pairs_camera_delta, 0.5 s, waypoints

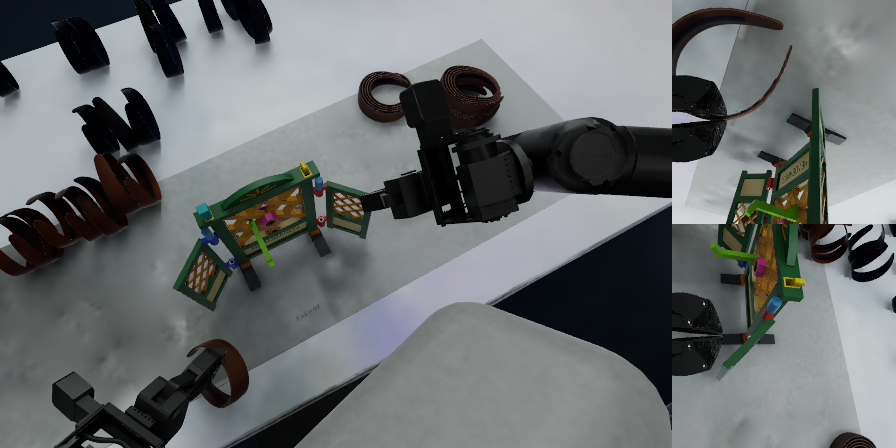R 52 -38 671, -44 4 90, 85 -30 43, 0. L -200 226 696, 36 -31 88, 33 -84 -43, 3. Camera 872, 0 -38 -93

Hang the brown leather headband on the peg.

R: position x=+0 y=+0 z=+0 | L: position x=+25 y=-38 z=-14 rotation rx=+7.3 ry=+12.6 rz=-31.0 grip=-3
